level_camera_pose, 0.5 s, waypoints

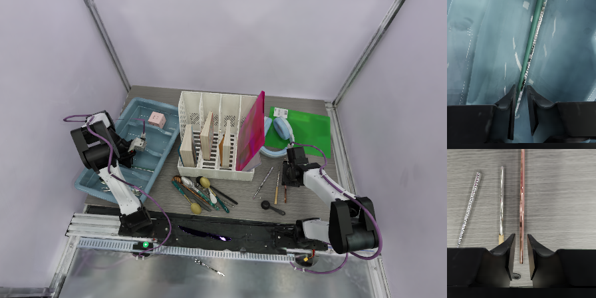R 291 940 395, 5 92 39, 99 -1 -12, 20. L -409 950 486, 46 86 -24, 3 -28 -96, 16. Camera 978, 1 86 51, 100 -2 0
R573735349505592539599499488020 L398738372546586476503472404016

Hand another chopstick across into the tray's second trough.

R573739349505592540599500489020 L398738372546586477504472404016
